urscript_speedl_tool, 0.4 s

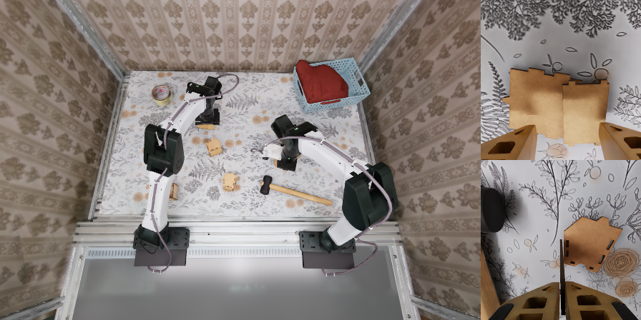R 178 785 259, 1 100 -3, 24 2 97, 2. L -136 824 462, -8 99 13, 100 8 5, 44. Camera 850, 1 94 33, 100 -1 0

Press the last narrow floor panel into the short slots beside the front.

speedl(in_tool([0.000, 0.000, 0.006, 0.00, -0.01, 0.00]), a=5) # right
rq_move(255) # right
speedl(in_tool([-0.003, 0.000, 0.009, 0.00, 0.00, 0.02]), a=5) # left
rq_move(131) # left
